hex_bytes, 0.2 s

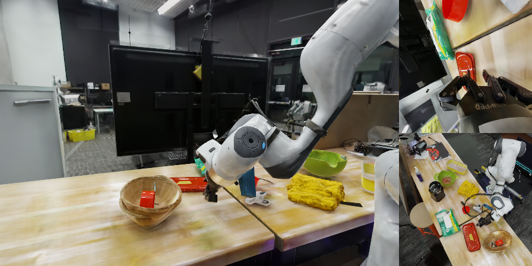R 28 313 651, -22 64 73, -8 74 -67, 42. Camera 352, 0 19 98, 100 -1 0

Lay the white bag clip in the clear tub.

7E77846C57D386D85D851
